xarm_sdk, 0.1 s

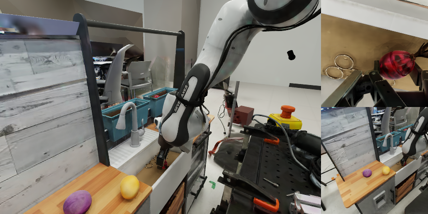R 659 -59 46, 20 1 -98, -29 95 -6, 49. Camera 299 455 542, 55 -76 -34, -81 -58 0
arm.set_servo_cartesian([658.9, -59.0, 46.1, -176.8, 11.3, -162.3])
arm.set_gripper_position(468)

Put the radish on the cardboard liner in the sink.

arm.set_servo_cartesian([669.5, -62.5, 39.2, -176.8, 12.4, -164.2])
arm.set_gripper_position(85)
